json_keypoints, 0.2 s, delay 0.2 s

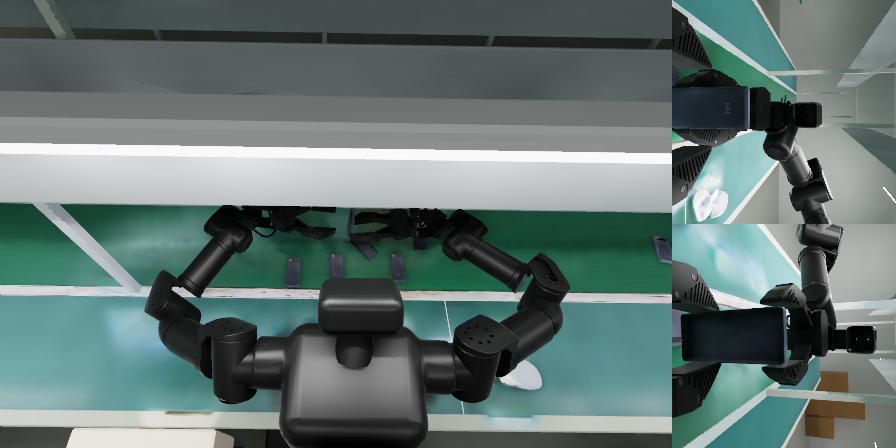R 456 -17 240, 0 97 -23, 100 0 0, 47. L 456 40 289, 0 -99 -12, -100 0 0, 72. Camera -181 43 1219, 56 -1 -83, 1 -100 1
{"right": {"points": [456.1, -133.3, 267.9, 422.6, -16.6, 240.2, 489.4, -16.5, 240.5]}, "left": {"points": [455.6, 159.2, 303.6, 410.1, 39.9, 289.4, 501.9, 40.2, 289.6]}}

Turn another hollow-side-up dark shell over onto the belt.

{"right": {"points": [456.2, -133.4, 267.9, 431.1, -16.6, 240.3, 480.9, -16.5, 240.5]}, "left": {"points": [454.5, 122.0, 325.3, 409.8, 6.6, 290.6, 501.9, 7.6, 290.9]}}
